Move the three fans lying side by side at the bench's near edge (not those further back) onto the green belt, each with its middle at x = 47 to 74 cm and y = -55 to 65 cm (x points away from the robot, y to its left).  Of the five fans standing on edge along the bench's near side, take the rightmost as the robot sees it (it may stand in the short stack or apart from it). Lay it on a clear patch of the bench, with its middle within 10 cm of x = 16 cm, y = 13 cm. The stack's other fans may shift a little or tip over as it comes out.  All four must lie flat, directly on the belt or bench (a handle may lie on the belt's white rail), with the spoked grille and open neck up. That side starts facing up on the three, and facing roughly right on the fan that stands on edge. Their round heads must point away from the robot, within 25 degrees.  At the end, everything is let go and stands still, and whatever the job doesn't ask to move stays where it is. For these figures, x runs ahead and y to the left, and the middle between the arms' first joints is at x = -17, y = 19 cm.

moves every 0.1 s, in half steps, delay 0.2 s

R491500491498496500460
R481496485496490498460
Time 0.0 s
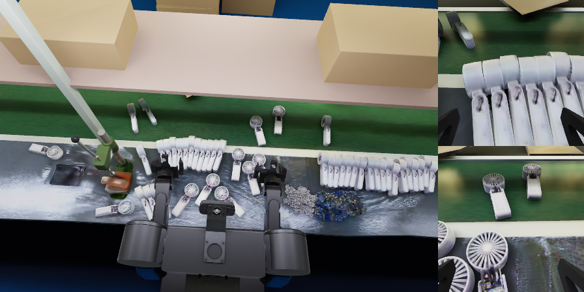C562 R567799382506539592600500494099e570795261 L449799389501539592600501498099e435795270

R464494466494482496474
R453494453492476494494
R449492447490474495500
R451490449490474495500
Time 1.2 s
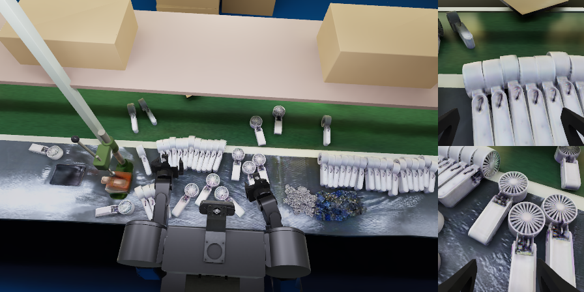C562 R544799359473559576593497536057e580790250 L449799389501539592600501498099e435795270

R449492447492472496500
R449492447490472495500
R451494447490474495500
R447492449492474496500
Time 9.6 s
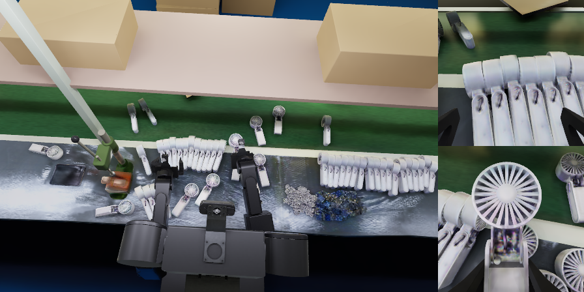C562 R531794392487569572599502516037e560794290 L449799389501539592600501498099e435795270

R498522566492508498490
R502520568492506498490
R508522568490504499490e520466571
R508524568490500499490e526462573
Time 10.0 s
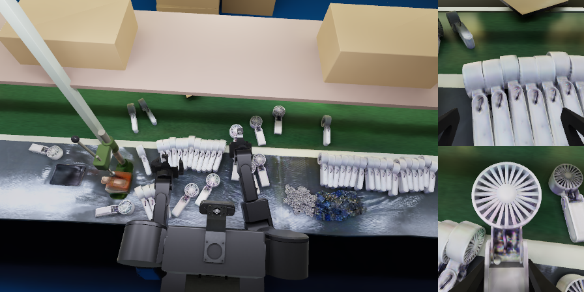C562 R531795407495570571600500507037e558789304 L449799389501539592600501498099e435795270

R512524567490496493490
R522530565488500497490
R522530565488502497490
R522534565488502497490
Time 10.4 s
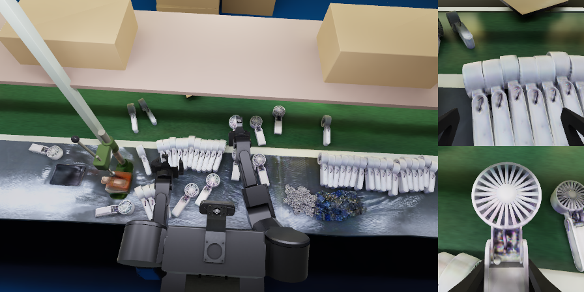C562 R531795421495572569600501507037e559782318 L449799389501539592600501498099e435795270

R518538563488502499490e516446565
R513556551488502501490e512450557
R519568543488500493490
R523586521486502495490
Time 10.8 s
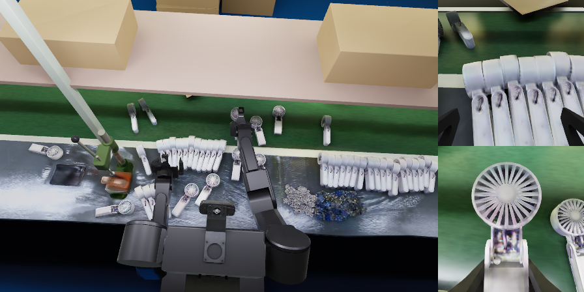C562 R532797435495574567600502506037e560774329 L449799389501539592600501498099e435795270

R516582507488502499490
R506572498490500501490
R500556496492500500490
R498540496
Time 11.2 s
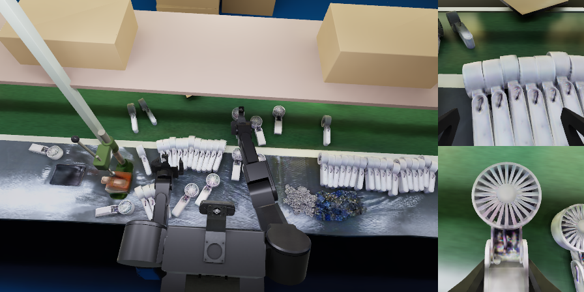C562 R535808441497576565600500505037e560768335 L449799389501539592600501498099e435795270

R498534496
R500528496
R502526496
R500524496e509490509
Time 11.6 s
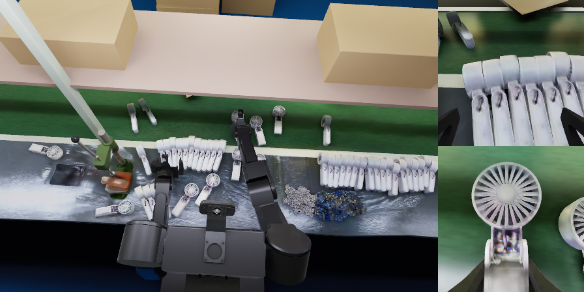C562 R535813441497576564600499505037e559767336 L449799389501539592600501498099e435795270

R500524496e509488509
R512518497498498494490
R520520497
R520520497
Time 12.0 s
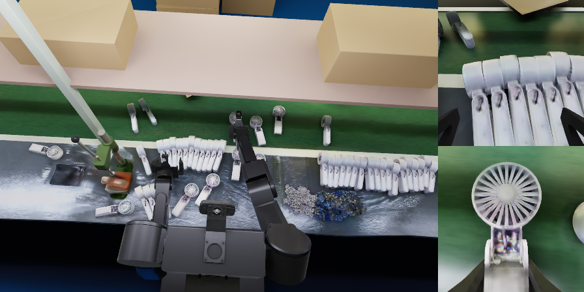C562 R532816441495577564600502506037e559765338 L449799389501539592600501498099e435795270

R520518497496502496522
R518514497496502496522
R516510497498502498520
R516512495
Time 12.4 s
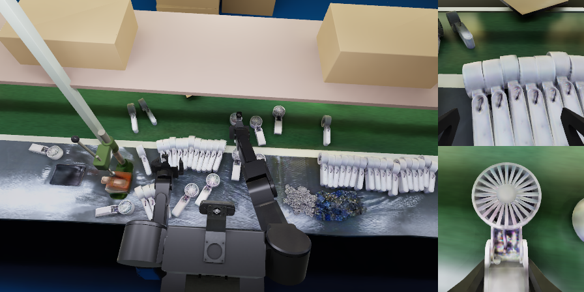C562 R533818441495577564600501506046e559765338 L449799389501539592600501498099e435795270

R515518491
R515518491
R514516493
R514516493
R514514493
R508508496
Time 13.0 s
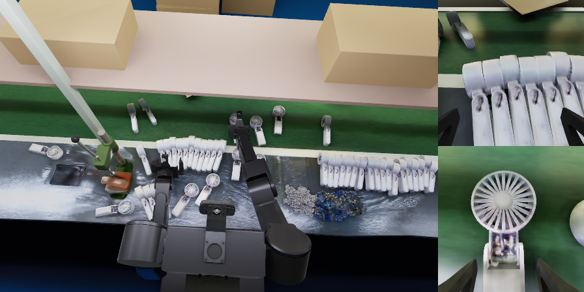C562 R533817441496577564600501506057e559765338 L449799389501539592600501498099e435795270

R502504498
hold
hold
hold
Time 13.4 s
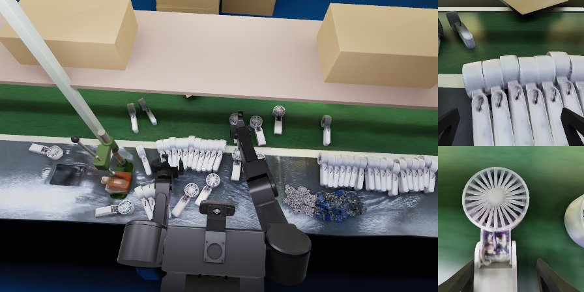C562 R535818441497577564600500505057e560765338 L449799389501539592600501498099e435795270

hold
R500490498
R500478496
R502452496
R508434494508500500500
R515426489516498501500
R521430481518498499500
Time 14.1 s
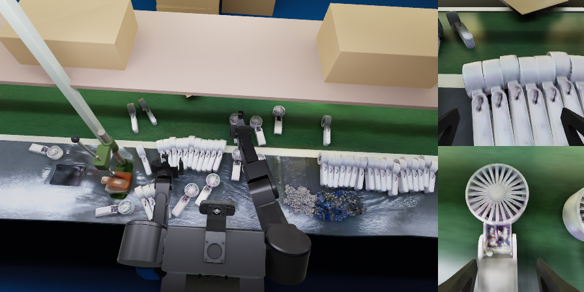C562 R535815439497579561600501505057e561767336 L449799389501539592600501498099e435795270

R521452479516500499500
R513466485514500499500
R507474490510500499500e521510485
R511478491508500500500e521506487
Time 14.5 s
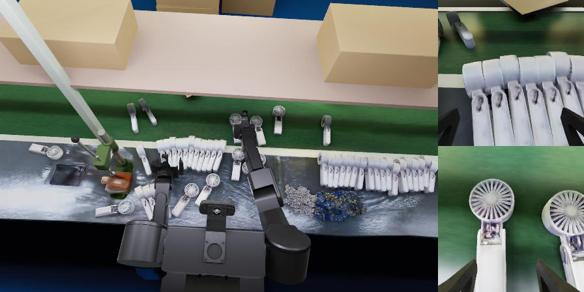C562 R539806435496574567600501505057e566772330 L449799389501539592600501498099e435795270

R513482491506498498500
R511486489506500500500
R507486488508500500500
R507486492506500500500
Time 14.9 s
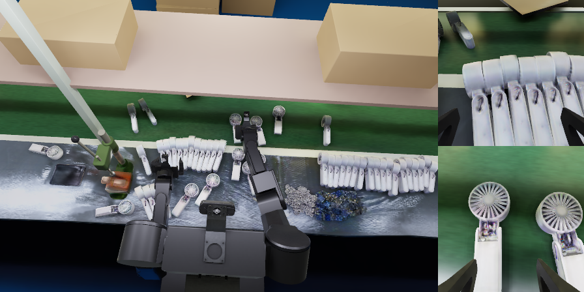C562 R540803433496572569600500505057e569774327 L449799389501539592600501498099e435795270

R508488498
R506488502
R504488502
R502488502
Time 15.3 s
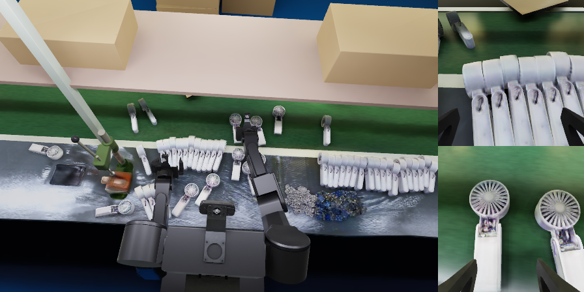C562 R541803432496571570600500506057e570775325 L449799389501539592600501498099e435795270

R504488502
R504492500
hold
hold
hold
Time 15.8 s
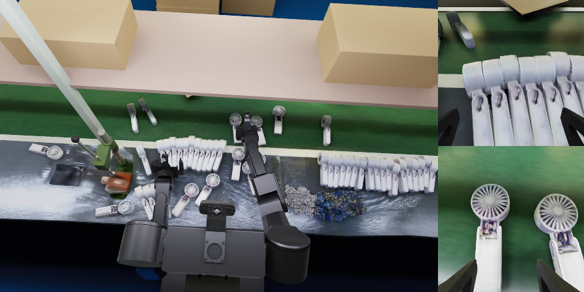C562 R541801432496570572600500506057e570775325 L449799389501539592600501498099e435795270

hold
hold
hold
L509500491498502500460
L519500485494506500460
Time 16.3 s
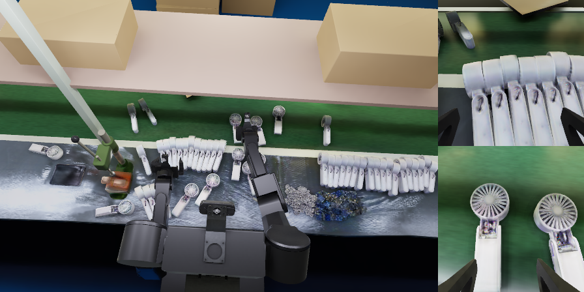C562 R541802432496570571600500506057e570775325 L449799389501539592600501498099e435795269

L538496470492512502470
L552496459490516505490
L557494454488518505500
L557492456488518503500
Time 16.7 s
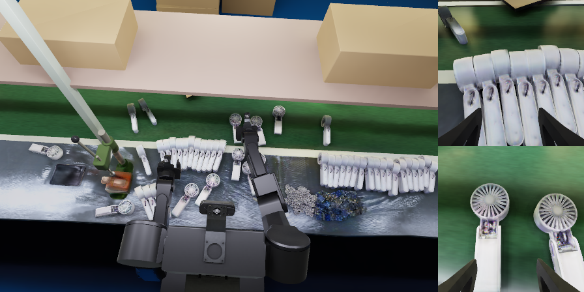C562 R541802432496570571600500506057e570775325 L453799386505544590600502493054e435794268

L555488457490516503500
L555492455490516503500
L557492454490518503500
L559492454488516503500
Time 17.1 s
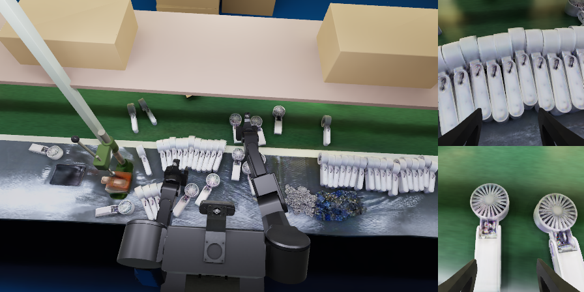C562 R541802432496570571600500506057e570775325 L464799377514552584598503481054e435794265

L559490456488516503500
L563490456490518499500
L561492456490516501500
L559494454488516501500
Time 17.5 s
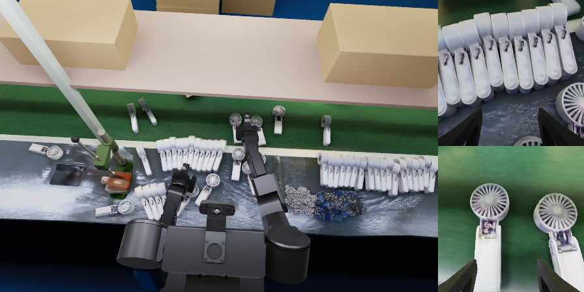C562 R541802432496570571600500506057e570775325 L475799368522561576595504469054e435794263

L563494454488518501500
L559494456488516501500
L538494472492510498500
L533506478492508500500
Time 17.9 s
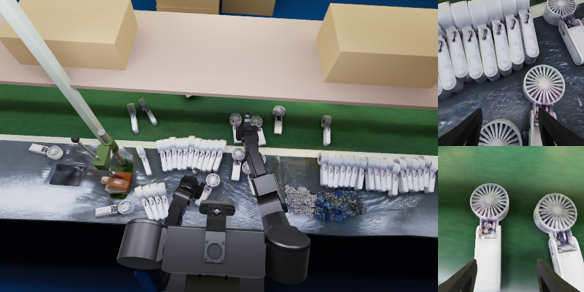C562 R541802432496570571600500506057e570775325 L485799360529568567591503458054e438794262

L529518476488508503500
L535522476488508503500
L521516487492504500500e498500504
L513522491494502500500e492500506
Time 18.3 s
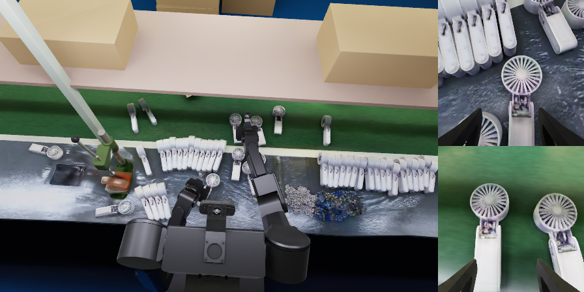C562 R541802432496570571600500506057e570775325 L491800355531573561588502453054e440795262

L506524496494502502500
L498528496492502504500
L498524498494502504500
L498522500496502504500
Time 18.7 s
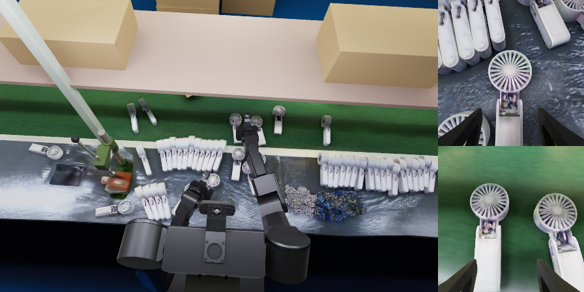C562 R541802432496570571600500506057e570775325 L494802354532575558588499452054e440795263

L498520500496502504500
L498520500496500504500
L498516500496500504500
L500512500e489500511
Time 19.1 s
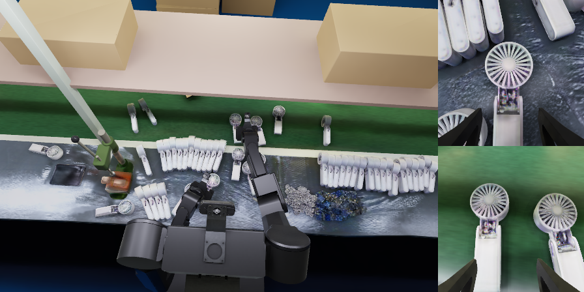C562 R541802432496570571600500506057e570775325 L494806353531578555587499451054e440795263

L500504502e489500511
L498502504
L496502504
L496502502
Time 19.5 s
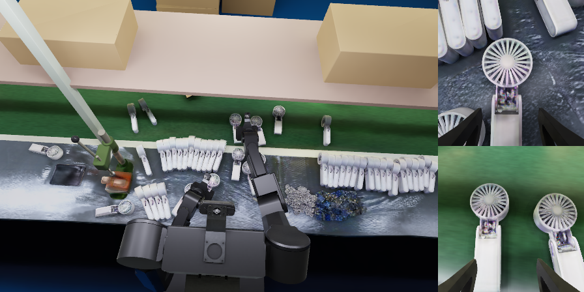C562 R541802432496570571600500506057e570775325 L494808353531578554587499451054e439795264

L496502502
hold
hold
hold
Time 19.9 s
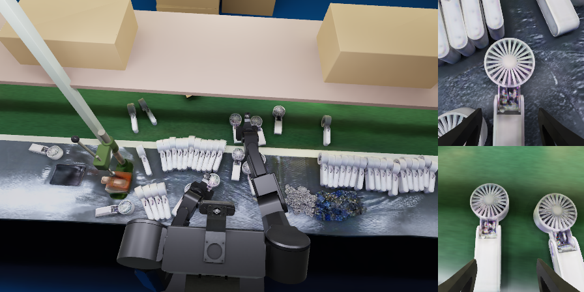C562 R541802432496570571600500506057e570775325 L494808353530579554587500451054e439795264

hold
L500508500494502502500
L500516500490502505500
L502522504490502507500
L504528502488502507500
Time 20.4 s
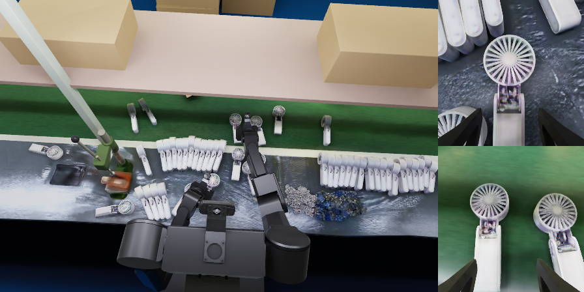C562 R541802432496570571600500506057e570775325 L493809353529581552587500451054e439795265

L504530502492500504500
L504526502
L506524498
L506526496
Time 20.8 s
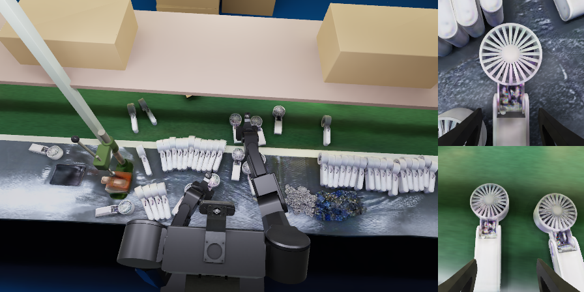C562 R541802432496570571600500506057e570775325 L493814354526585547587501450054e439795268

L504524496e494498498
L502520492e494498498
L500514494
L498512496
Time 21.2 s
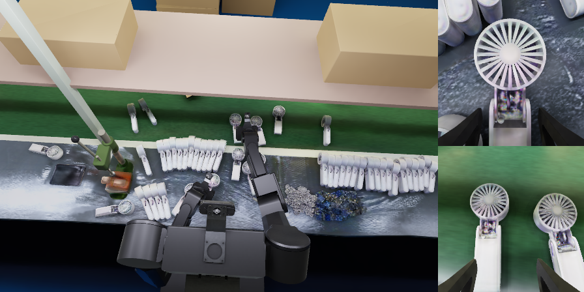C562 R541802432496570571600500506057e570775325 L494818354526584547587500450054e439795268

L498510494498500500460
L498508494498500500460
L500506494498500500460
L500504494498500500464
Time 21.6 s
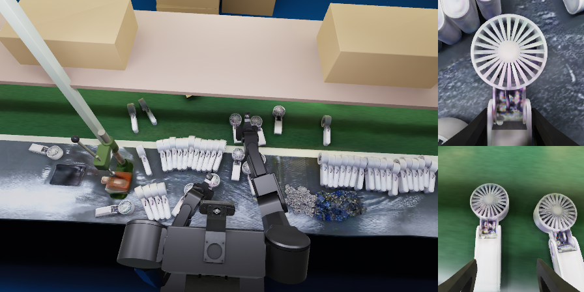C562 R541802432496570571600500506057e570775325 L494819354526584547587501450039e438795268

L500504494498500500464
L500504494498500500464
L500496496
L500488496500500498490
L500472498504500496490
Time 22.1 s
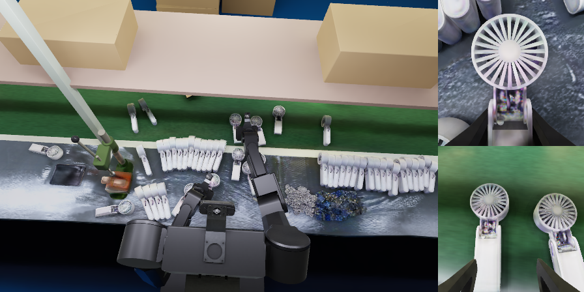C562 R541802432496570571600500506057e570775325 L494819354526585547587501450037e438795268

L500460498506500496490
L500442502510500495490
L502434504510500495490
L502450506508500496490
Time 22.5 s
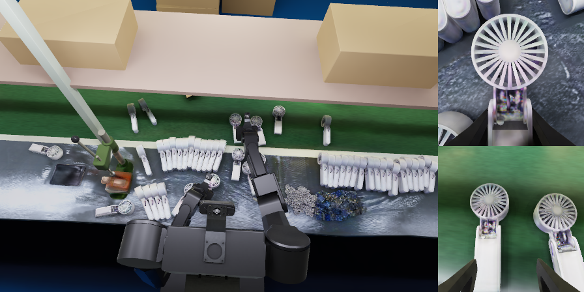C562 R541802432496570571600500506057e570775325 L494817353527585546587500450037e438795268

L504470508508500496490
L502484508
L500486506
L500486506
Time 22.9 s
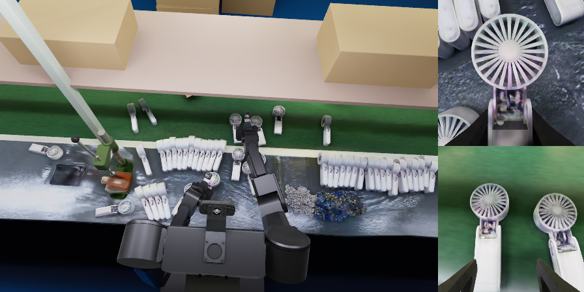C562 R541802432496570571600500506057e570775325 L494810353528583548586500450037e438795268

L502486506
L502488506
L500492504
L502494504
L500494504
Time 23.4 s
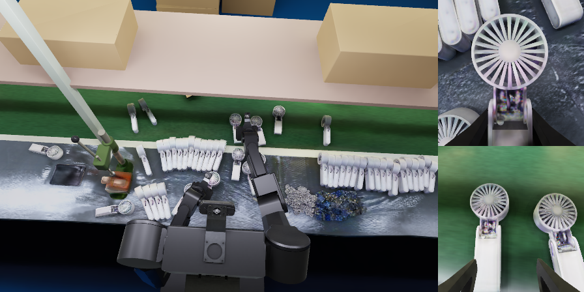C562 R541802432496570571600500506057e570775325 L494809353528582549586500450037e438795268

L502496502
hold
hold
hold
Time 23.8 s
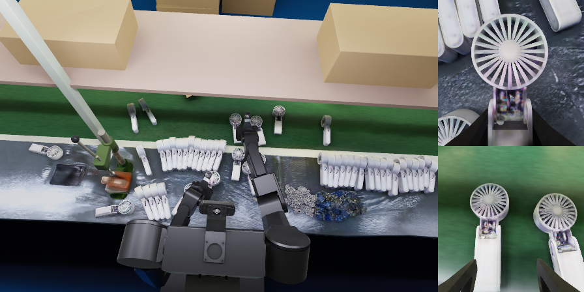C562 R541802432496570571600500506057e570775325 L494809353529582550586500450037e438795268

L494486508504498496490
L491470519510498493490
L482454533515498491490
L477446544519496491490
L463454552518492495490
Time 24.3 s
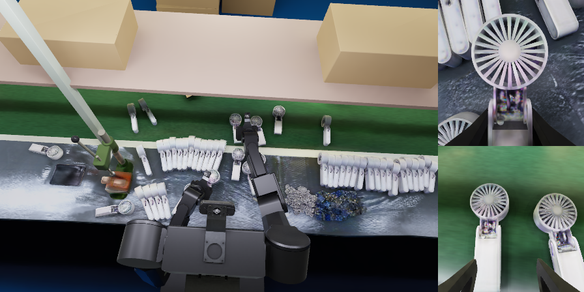C562 R541802432496570571600500506057e570775325 L494805355532579553587499450037e438795269

L465462554514490495490
L462476560510486497490
L462486562506484498490
L462502562500482500490
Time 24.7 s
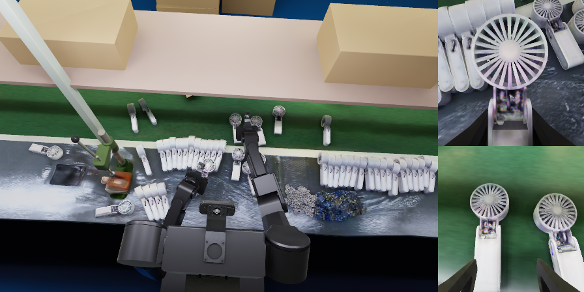C562 R541802432496570571600500506057e570775325 L489796365532571563589500455037e436795274

L464508562498480500490
L464510562496480502490
L468510562496480500490
L472508564498480498490
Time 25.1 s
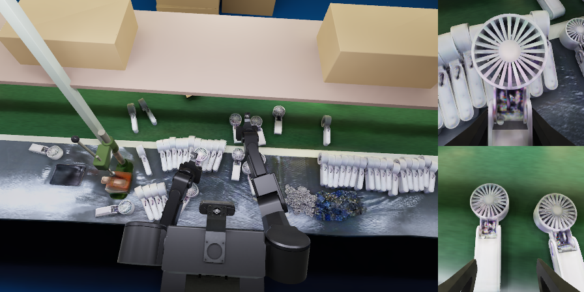C562 R541802432496570571600500506057e570775325 L481794378524569568594501466037e436795282

L470510564498480498490
L470510564498480500490
L470508564498480500490
L474510562498482498490
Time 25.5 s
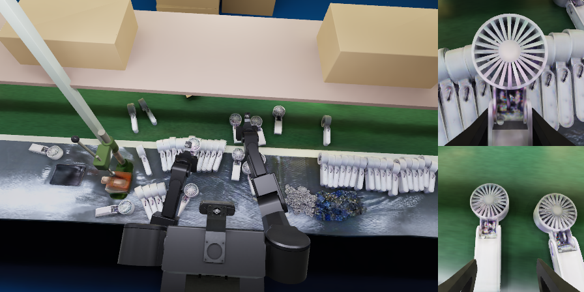C562 R541802432496570571600500506057e570775325 L475794388516569570597500477037e439794289

L472510562498482498490
L470512562496482498490
L470512562494484500490
L472512562494488500490e496480558
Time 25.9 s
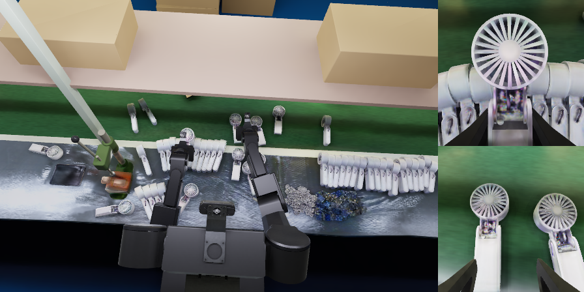C562 R541802432496570571600500506057e570775325 L467794403505569573600501492037e441792300

L472512562492490498490e492476559
L468516562490494501490
L458516563490494503490
L452518561488494503490
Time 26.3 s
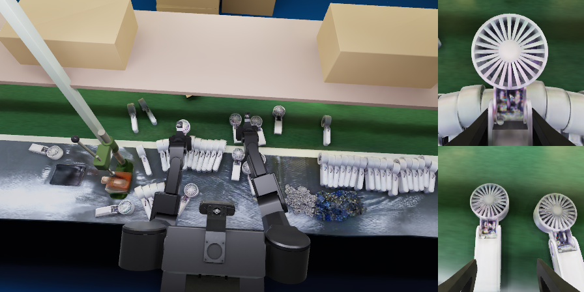C562 R541802432496570571600500506057e570775325 L464794413501570571600499499037e442789309

L454518561488496501490
L454516561488498501490
L452516561486498503490
L452518561486496503490
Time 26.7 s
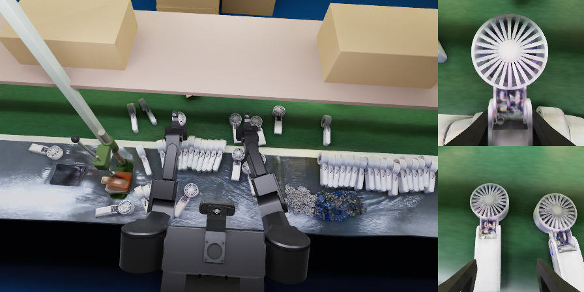C562 R541802432496570571600500506057e570775325 L457795427499574567600500501037e439782323

L454518561486496501490
L455526557486498499490
L451534553486498501490
L455552543486496501490
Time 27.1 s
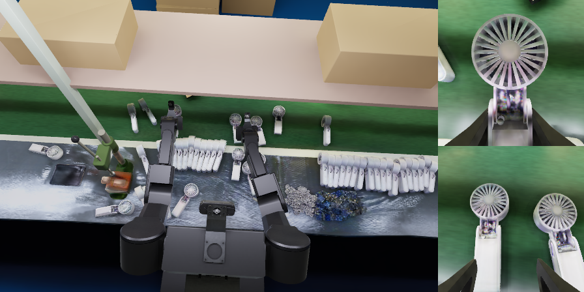C562 R541802432496570571600500506057e570775325 L451795440499578562600501501037e437773334

L462568532486496501490
L475580512488498501490
L480578497488498501490
L483568491490498501490
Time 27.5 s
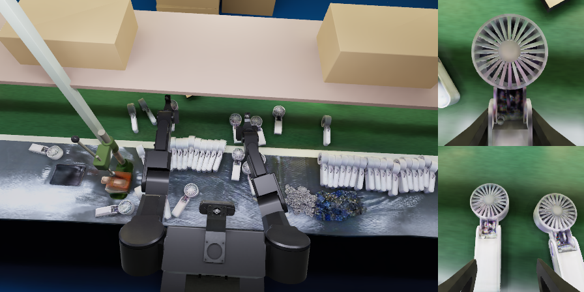C562 R541802432496570571600500506057e570775325 L445802450498581559600501501037e435763344

L488536495494498500490
L490524497
L492522500
L492528496
